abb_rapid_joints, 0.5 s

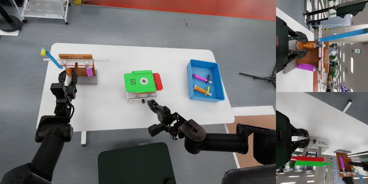R joints -29 -39 86 -106 37 50 4, 437 -59 30, 75 31 -58, 54 22 82, 5. L joints -25 40 -48 -56 55 -26 5, 634 374 111, 98 -5 -18, -5 -100 0, 26. Camera 176 188 850, 37 -21 -91, -16 -97 16
T_ROB_R: MoveAbsJ [-29.2,-38.8,85.8,-106.3,37.3,50.2,4.4], vmax, fine, tool0;
T_ROB_R: g_MoveTo 5.0;
T_ROB_L: MoveAbsJ [-25.1,40.5,-48.4,-55.9,55.2,-26.0,4.7], vmax, fine, tool0;
T_ROB_L: g_MoveTo 25.9;

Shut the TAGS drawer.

T_ROB_R: MoveAbsJ [-29.5,-38.6,85.5,-106.1,37.2,50.1,4.7], vmax, fine, tool0;
T_ROB_R: g_MoveTo 30.4;
T_ROB_L: MoveAbsJ [-25.1,40.5,-48.4,-55.9,55.2,-25.9,4.7], vmax, fine, tool0;
T_ROB_L: g_MoveTo 0.0;
